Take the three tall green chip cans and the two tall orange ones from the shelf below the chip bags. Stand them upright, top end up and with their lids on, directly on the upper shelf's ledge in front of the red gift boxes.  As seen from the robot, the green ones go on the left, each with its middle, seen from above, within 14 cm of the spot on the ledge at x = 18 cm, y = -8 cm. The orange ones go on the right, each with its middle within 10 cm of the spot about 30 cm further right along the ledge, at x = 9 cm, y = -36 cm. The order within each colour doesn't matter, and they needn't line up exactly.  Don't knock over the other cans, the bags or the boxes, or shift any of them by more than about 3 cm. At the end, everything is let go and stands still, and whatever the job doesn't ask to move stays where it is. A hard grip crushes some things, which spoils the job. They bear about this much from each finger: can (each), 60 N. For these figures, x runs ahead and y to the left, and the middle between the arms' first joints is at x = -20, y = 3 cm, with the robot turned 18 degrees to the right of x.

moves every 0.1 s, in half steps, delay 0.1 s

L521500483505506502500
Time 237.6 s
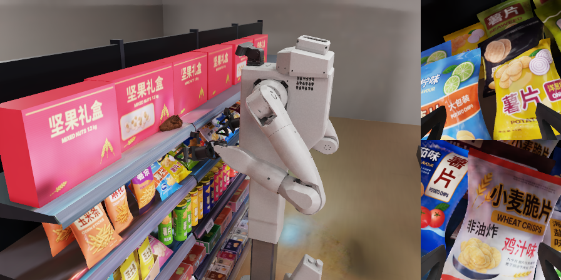C520 R512669763413537533523472593089e661680722 L465668651413534536546533582089e602679575

L543496468513512506500
L563504453515516505500e608402463
L574506453517518504500e617392474
L571508447519518505500e628400517
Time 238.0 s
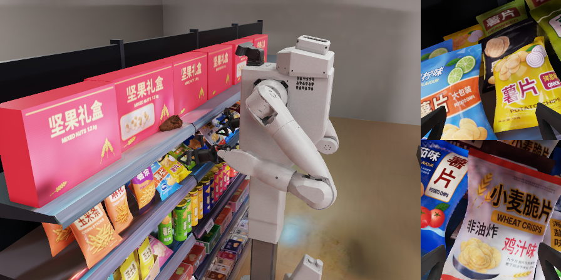C520 R512669763413537533523472593089e661680722 L470669646414529543550529581089e611671572

L572514443522520506500e646432616
L565536441521522504500e626464656
L556550441523524504500e595484649
L545568441523526504500e560496612
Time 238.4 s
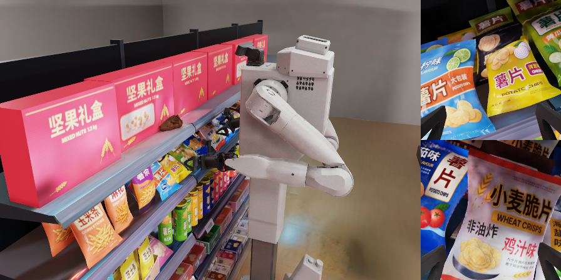C520 R512669763413537533523472593089e661680722 L479670640419522554559523578089e627662579

L538584439520526503500e531504572
L520594449514520498500e502516536
L501580470507514497500
L488554487507516501500
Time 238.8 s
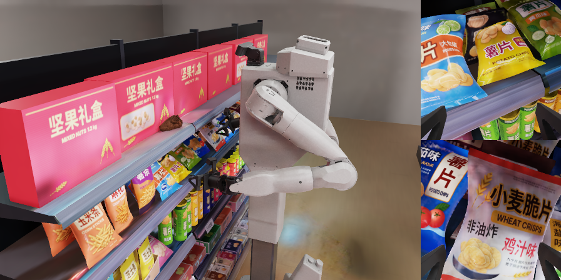C520 R512669763413537533523472593089e661680722 L485687630428516568570513570089e631663591

L488554487508518503500e461538494
L490562485507516501500e461542505
L486562482509512501500
L489560483509514501500
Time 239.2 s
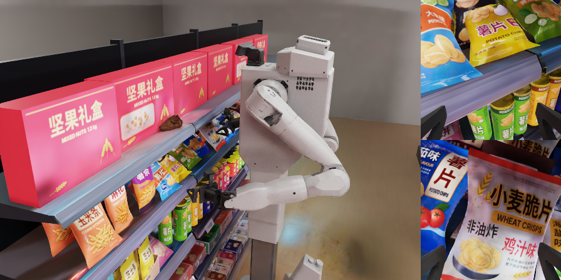C520 R512669763413537533523472593089e661680722 L484699628437512577578509562089e624670589

L491562484506518500500e454536493
L489560483506518500500e451540502
L483556485509514501500
L483558485509514501500
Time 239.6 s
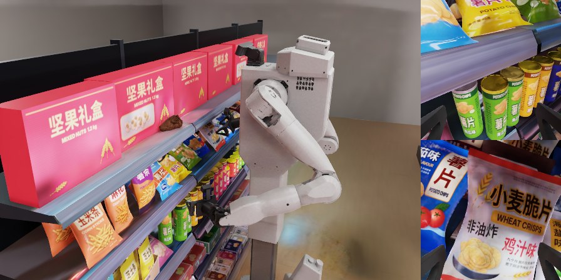C520 R512669763413537533523472593089e661680722 L483713625447509584584504553089e616676588

L485562484507514501500
L481562486505514502500e442534495
L477560492505514502500e438536501
L469556493507510501500
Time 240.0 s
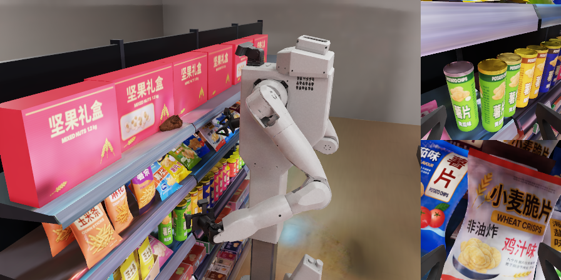C520 R512669763413537533523472593089e661680722 L481726622455505589589501545089e606682586

L467556494507508501500
L464554495503506501500
L459552499503506501500
L454548508503502503500
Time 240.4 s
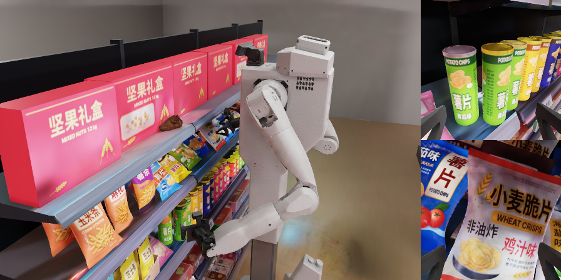C520 R512669763413537533523472593089e661680722 L476739621459502591591498541089e594688586

L445544509
L445536514502498504500
L452528515501498502500
L459520510499496503500
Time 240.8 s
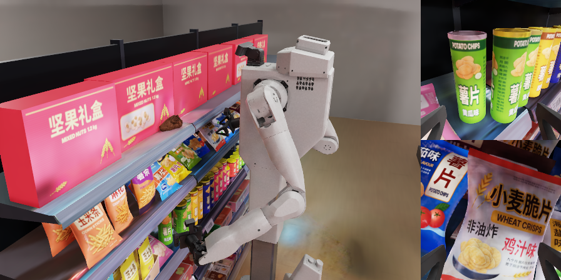C520 R512669763413537533523472593089e661680722 L468748624459500591591497541089e583693589

L476508503
L482508503
L482510503
L481510506501498502500
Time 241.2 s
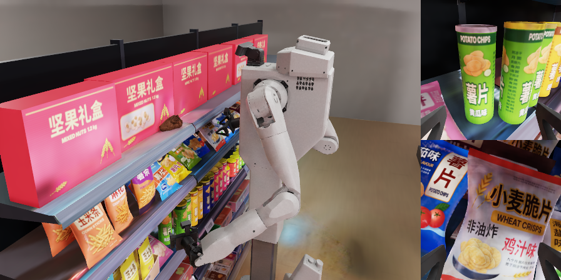C520 R512669763413537533523472593089e661680722 L464752625457501590590497543089e578695591

L478504505
L482504503
L484506502
L486504503
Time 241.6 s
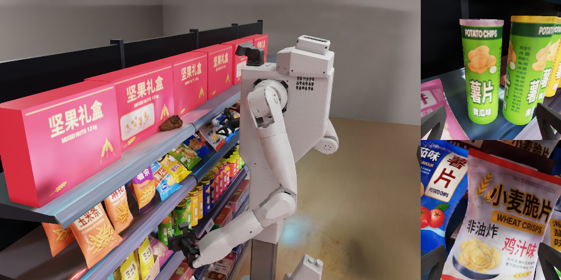C520 R512669763413537533523472593089e661680722 L461754626457500590590497543089e575696592

L486504502499498503500
L489498500
L493496499
L496496500
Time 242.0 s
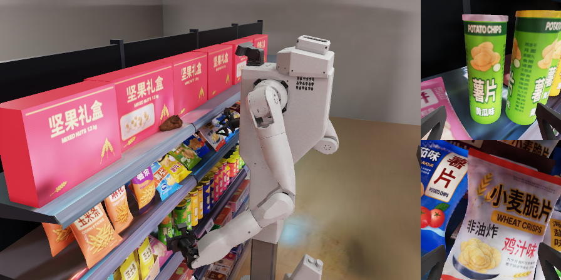C520 R512669763413537533523472593089e661680722 L459755626456501590590497544089e574696593

L496496500
L496496500
L495494498
L497496499
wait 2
L482496518501510502500
L466496538500518500500
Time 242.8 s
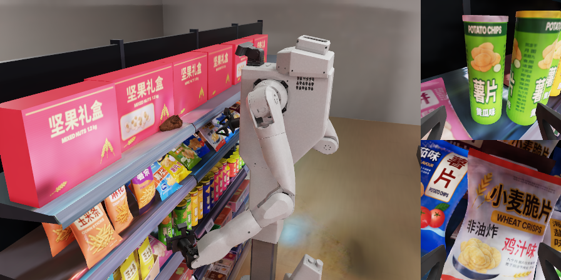C520 R512669763413537533523472593089e661680722 L459755627457501590590498543089e572696593

L449490549501522502494
L442484549502522504494
L450490546499520503493
L457494548500518500500
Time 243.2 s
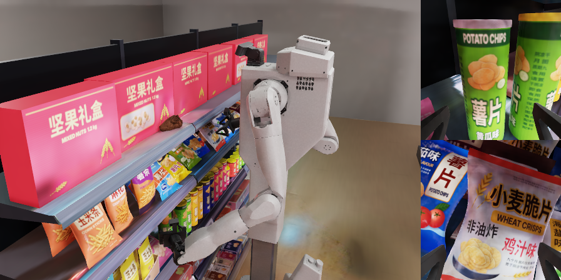C520 R512669763413537533523472593089e661680722 L451754636470499595595500530082e560698594

L470496549499512498500
L479500545
L490500539
L499502524
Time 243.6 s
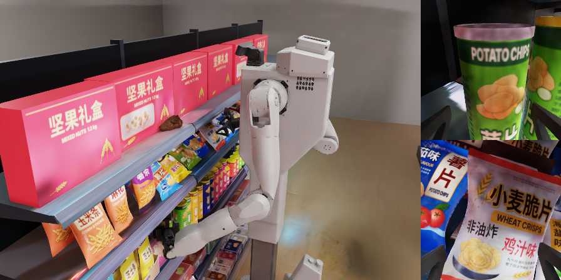C520 R512669763413537533523472593089e661680722 L445753645477500597597500523080e551699596

L501502523
L498502522
L496500523
L498498522
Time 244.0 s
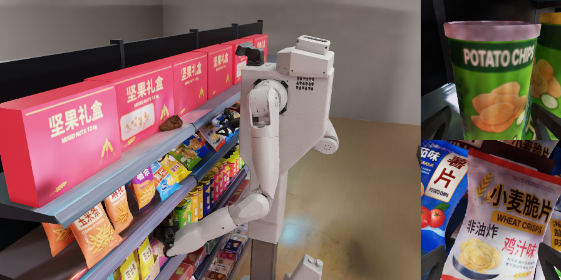C520 R512669763413537533523472593089e661680722 L445754649477501597597500523080e551699598

L497498519
L499500518
L497500519
L500500515
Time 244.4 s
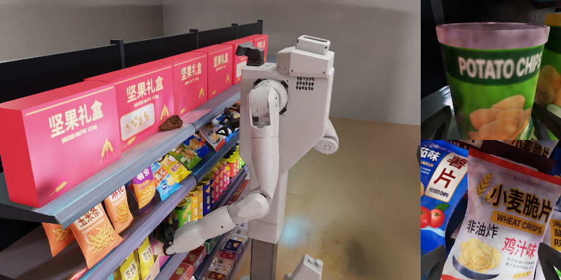C520 R512669763413537533523472593089e661680722 L444753652477500597597500523080e551699600

L500500511502502499494
L502502506502500499494
L500500504500500500489
L503502503499500498489
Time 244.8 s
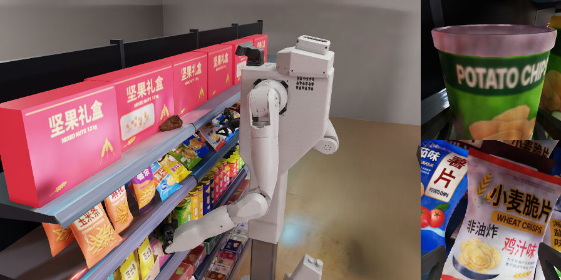C520 R512669763413537533523472593089e661680722 L443753653477500597597500523072e550699600

L503502501500500500489
L503502501500500500489
L503502501500500500494
L501500502500500500494
